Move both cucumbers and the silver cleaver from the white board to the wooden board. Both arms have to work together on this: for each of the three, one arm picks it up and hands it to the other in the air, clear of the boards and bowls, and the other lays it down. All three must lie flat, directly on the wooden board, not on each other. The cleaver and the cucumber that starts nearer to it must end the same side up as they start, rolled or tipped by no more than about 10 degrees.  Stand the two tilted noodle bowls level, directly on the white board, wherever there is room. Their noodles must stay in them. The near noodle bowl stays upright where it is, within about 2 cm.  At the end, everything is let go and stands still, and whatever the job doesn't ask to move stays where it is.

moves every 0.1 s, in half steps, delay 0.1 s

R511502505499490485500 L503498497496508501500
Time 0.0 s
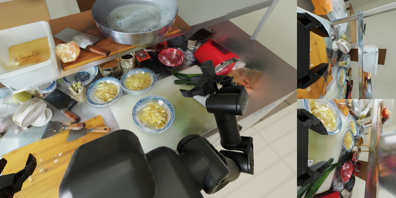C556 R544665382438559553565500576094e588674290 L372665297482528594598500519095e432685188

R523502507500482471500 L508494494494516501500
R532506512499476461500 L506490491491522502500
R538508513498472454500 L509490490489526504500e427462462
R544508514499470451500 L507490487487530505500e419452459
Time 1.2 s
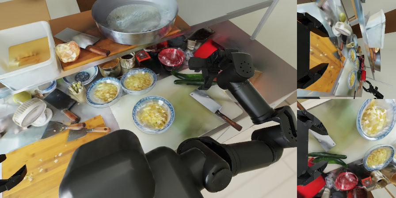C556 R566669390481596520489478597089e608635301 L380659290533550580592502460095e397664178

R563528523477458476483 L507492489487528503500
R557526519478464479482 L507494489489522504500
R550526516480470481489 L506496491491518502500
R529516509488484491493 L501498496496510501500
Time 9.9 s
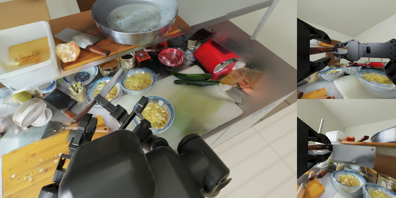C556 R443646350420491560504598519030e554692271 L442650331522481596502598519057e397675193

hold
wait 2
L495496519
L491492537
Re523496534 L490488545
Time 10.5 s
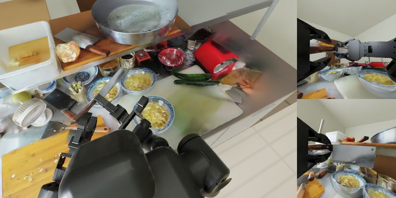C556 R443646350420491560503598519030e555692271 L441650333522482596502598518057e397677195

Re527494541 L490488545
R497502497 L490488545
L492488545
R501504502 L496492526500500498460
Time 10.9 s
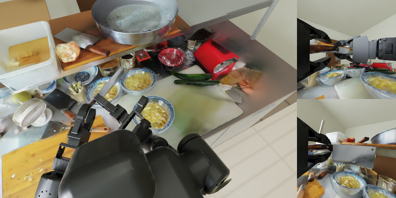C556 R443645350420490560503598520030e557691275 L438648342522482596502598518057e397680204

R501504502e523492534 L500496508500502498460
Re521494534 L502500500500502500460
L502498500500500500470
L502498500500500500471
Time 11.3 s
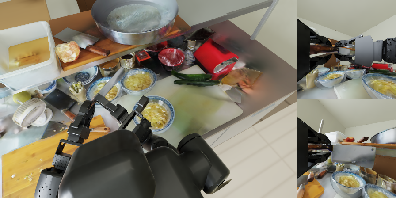C556 R443645350421491560503598519030e559691278 L438647345522481596503598518030e397681207

L502498500500500500471
R500502498500500498526
R500502498500500498526
R500500500500500500524
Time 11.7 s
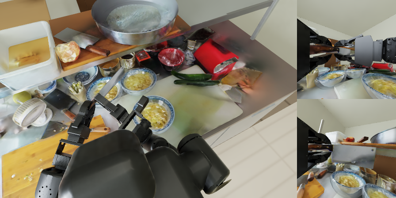C556 R443645350420491560503598520037e559691279 L438647345522482596503598518030e397681207

R501502502498500500511 L498496500
R501502502 L498496500
L498496500
hold
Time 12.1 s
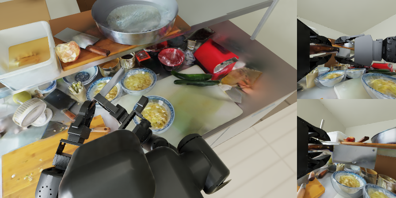C556 R443645350420491560504598519055e561690279 L438647345522482596503598518030e397681207

hold
R534502487
R564504472
R591512488512490491500 L485504478488502489490
R604514512525482481500 L472510454476502478490
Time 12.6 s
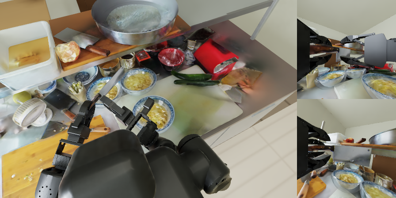C556 R451646347419490558503598521055e571685278 L438647344522483596505598517030e397680206

R607510543537478474500e669354558 L456516434466502472490
R597512553538474470500e634342551 L452520423461504466490
R599516570540476468500 L447520420459504466490
R599516570540476468500 L445522419459504466490
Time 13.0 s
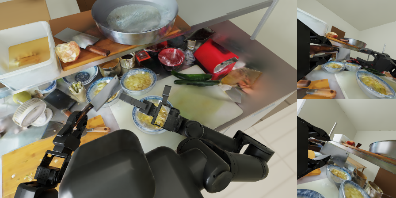C556 R471647353408492539512588545055e601660287 L429650331523502597528596492030e393671191

R602518573538476468500 L445522419458502468490e549466411
R602516575538476468500 L443522419458502468490e569488426
R604518575536476467500 L443522417461502464490
R604518573532476466500 L443524417463502465490
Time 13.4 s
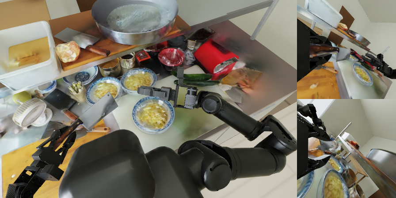C556 R490650365402504518516568571055e608642293 L420655314531524592550578463030e400663175

R604520573531476464500 L445532418461502464490
R602520573529476462500 L447536418461504462490
R603522571526478459500 L450542415462504460490
R602524567524478458500 L454546413462504458490
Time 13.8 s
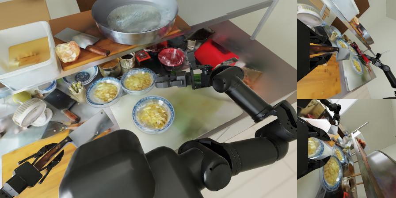C556 R510654378404528502515545588055e608631303 L411661297543538582565549442030e409661168

R602526565522478458508 L463556409465506457490
R600528564521480455508 L468562408467506455490
R600530564517482453511 L472568409467506455490
R599530560515482452507 L475568412469508458490
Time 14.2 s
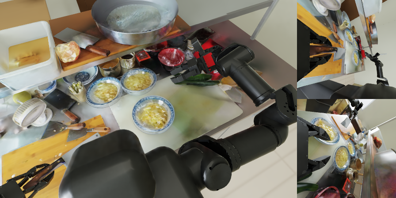C556 R531659390418557493510526596061e604621313 L404672279560541569571512431030e412658164

R598534557515484452509 L483572441480504471490
R598538556514486450506 L493574470490502483490
R596538555512486449509 L503568486496502493490
R596536555512486449506 L503560495
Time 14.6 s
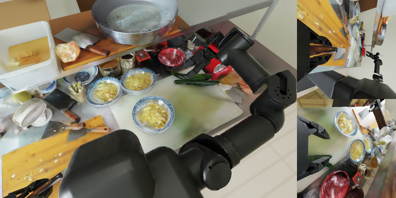C556 R550665402444583493504511599071e598613321 L401686269568539563570492429030e413657163

R598540554512486449509 L505548497
R601538552512486449506 L503538497
R587534543510488455507 L503520497
R572528535509492463505 L503508497
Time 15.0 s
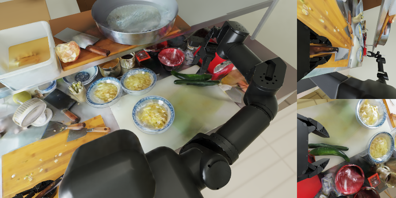C556 R569672413478597498494501600080e592608328 L401694269568538563570492429030e413659165

R539518517503496480500 L503504497
R516508504 L503504497
R506504499 L500502498
R505504497
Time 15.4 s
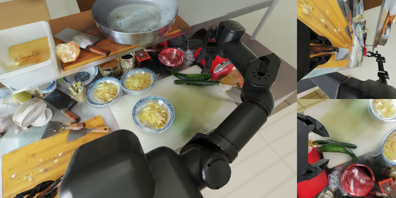C556 R576674417490599500491499600083e589607331 L401695269568538563570492429030e413659165

R503504497
R502504499
hold
hold
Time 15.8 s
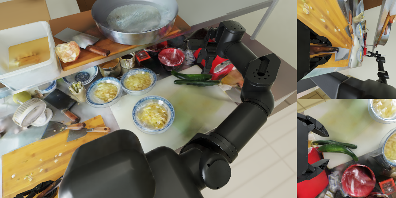C556 R576675417490599499492500600083e589607331 L401695269568538562570491429030e413659165

hold
hold
R504522499500502500493 L502500500500500500523
R508546500500504500493 L502500500500500500523
R509556496500502500493 L500500500500500500521
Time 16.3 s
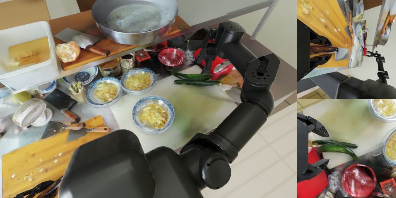C556 R576677417490599500492499600081e589607331 L402695269568538562570491429037e413659165

R507550497 L500500500500500500509
R502544499 L497484497
R500542498 L493466494
R502542499 L490452491
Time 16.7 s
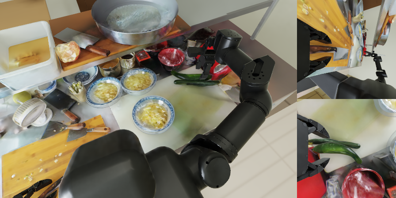C556 R577687417489599500493499600076e588610332 L401692269569538562570491429052e413659164

R500542498 L490446490
R502526499498502500460 L494444492
R502510499498502500460 L497442497
R502500500500500500460 L506442508
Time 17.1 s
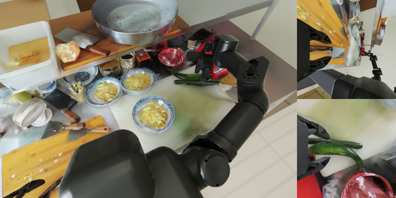C556 R577693417489599500494500600062e587611333 L400681267569538562570491429052e413656163

R500500500500500500460 L513442515
R500500500500500500460 L515450516
R500500500500500500460 L513460513
R507478489500494500490 L514472520500502508500
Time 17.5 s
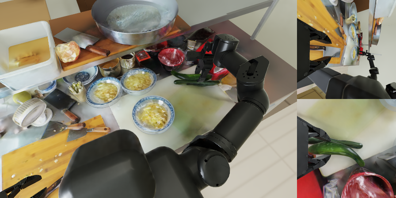C556 R577693417489599500494500600053e588611332 L402671270569538562569491429052e410653162

R516456477500488500490 L514478528498504516500
R514430464501482502490 L520474537498508524506
R506416458503478503490 L525470545500510529506
R480402461504482501490 L528466549501510533508
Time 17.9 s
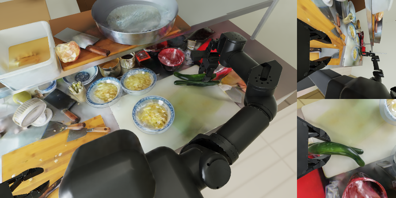C556 R581685410491600497484502599053e593611327 L406666276566546559568498426054e403651165

R461392464504486501490 L528466549501510533506
R413406470507484496490 L528464549501512533507
R382432471509486490490 L528464549499510533505
R358450465508482485490 L531464554501510533508
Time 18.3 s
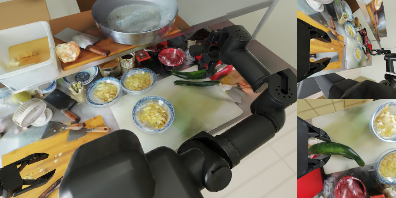C556 R572668402495600497476502597053e599612321 L411659286558561555561512422062e388644173

R360454466508484483490 L532462559504512534506
R361458464510484484490 L532464559505512530508
R361462462509484486490 L532464559506512526506
R362464460512484493490 L533466561509510523505
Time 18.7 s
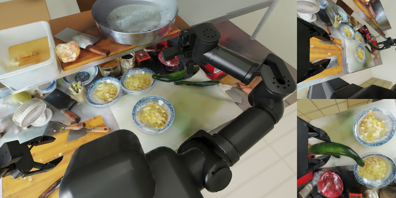C556 R544660394506600502467501594053e593603326 L418652298548571552551526418070e372630187

R362468458515484499490 L531468563512510521500
R365472454517484506490 L533470563512510517500
R367474455520482511490 L535470563513510513500
R371476454521482515490 L535474563516510510500
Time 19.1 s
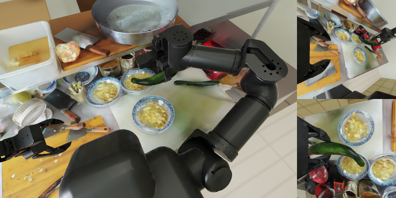C556 R517655386504599512457490590053e583592331 L425646311542572555541539417073e365613202

R374478450522482519490 L535476563517510506500
R372478448525480526490 L535478561518508502500
R373480446526480529490 L537478564520508503500
R373480444528480531490 L537480564520510503500
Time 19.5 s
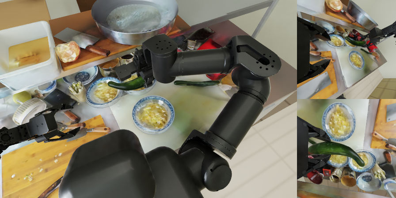C556 R491652377486595528451469581053e575589335 L432640324543566561533552421073e364602213

R374480442529478533490e459526534 L537480564520510503500
R376482443529478535490e452536538 L532482559516508502500
R376484441525480534490 L529484554516508502500
R398484452520484527490 L522484546514506501500
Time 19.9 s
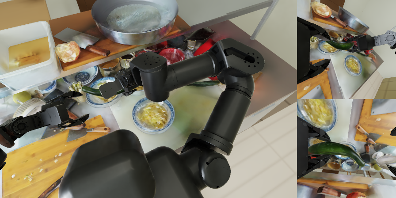C556 R466649366460581542451442566053e567593341 L440636336547558567527562427073e365596223

R419486461517486522490 L519488535510506500500
R459492480509492512490 L510492521506504499500
R486494491503496505490e496498501 L502498509
R498490501
